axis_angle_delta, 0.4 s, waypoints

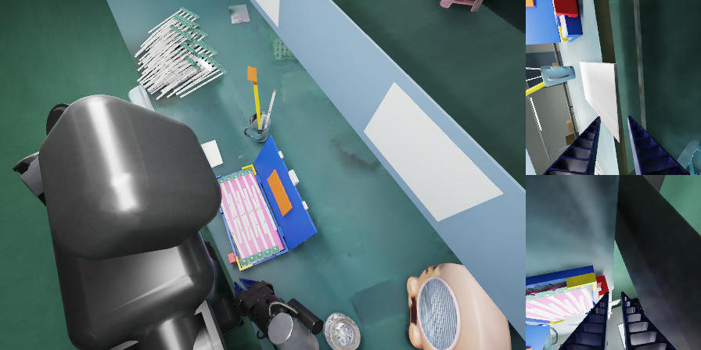R 91 -124 74, -26 59 -77, -96 -6 28, 18. L -10 410 24, 86 -18 -47, -46 10 -88, 36. Camera 142 -192 969, 19 37 -91, 89 -46 0

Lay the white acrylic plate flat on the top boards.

right position: 0.0 0.0 0.0; rotation: 0.40 -0.86 -0.31 0.1; gripper: 2.0
left position: 4.5 -0.7 -2.3; rotation: -0.57 0.82 0.07 0.2; gripper: 3.5
